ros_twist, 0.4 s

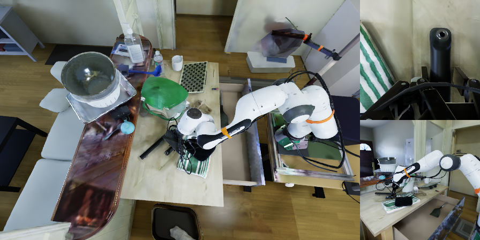R 784 201 18, 30 21 -93, 77 -62 11, 40. Camera 706 513 1014, 5 -45 -89, -99 -11 0

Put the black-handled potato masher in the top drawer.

twist: {linear: {x: -0.001, y: 0.001, z: 0.006}, angular: {x: 0.00, y: 0.00, z: 0.00}}
gripper: {position: 0.000}
